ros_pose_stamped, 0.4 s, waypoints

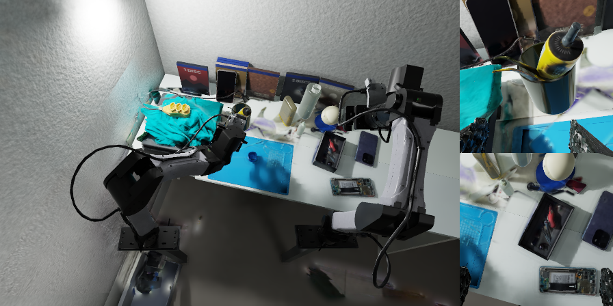R 279 -359 307, 46 1 -89, -1 -100 -2, 94. L 369 17 147, 88 -17 -43, -30 -93 -23, 58. Camera -160 31 946, 47 -1 -88, -1 -100 0
right_pose: {position: {x: 0.2789, y: -0.3586, z: 0.3075}, orientation: {x: -0.972, y: 0.005, z: -0.235, w: 0.008}}
right_gripper: {position: 0.0940}
left_pose: {position: {x: 0.3691, y: 0.0168, z: 0.1465}, orientation: {x: -0.825, y: 0.190, z: -0.532, w: 0.017}}
left_gripper: {position: 0.0584}

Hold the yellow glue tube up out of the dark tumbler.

left_pose: {position: {x: 0.3847, y: -0.0132, z: 0.1579}, orientation: {x: -0.791, y: 0.182, z: -0.585, w: 0.014}}
left_gripper: {position: 0.0544}
